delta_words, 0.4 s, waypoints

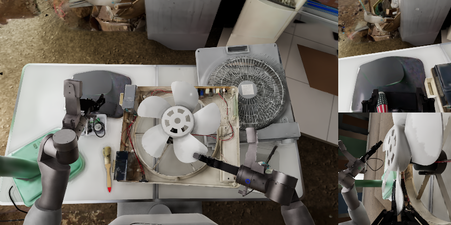R 118 767 92, -86 34 37, 39 92 7, 6. L -255 810 313, 6 58 81, 99 4 -10, 70. Camera 979, 4 95 30, 100 -4 0

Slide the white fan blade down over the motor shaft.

R left 10 down 7 near 11 tipnear 1 ccw 1 close 6
